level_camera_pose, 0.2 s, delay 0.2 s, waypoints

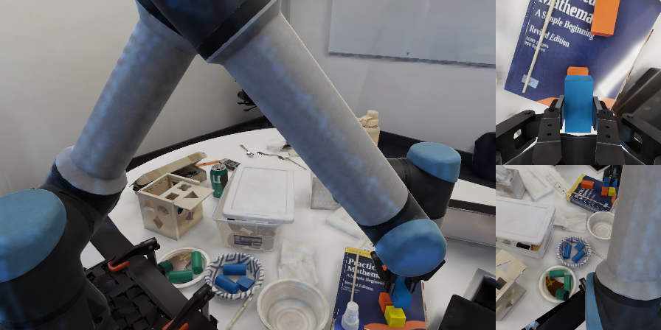R 293 511 465, 0 100 2, 100 0 -2, 28. Camera 641, -1 44 90, 100 3 0
R573628366500600502600500498028

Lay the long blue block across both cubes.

R573631366500600503600500499016
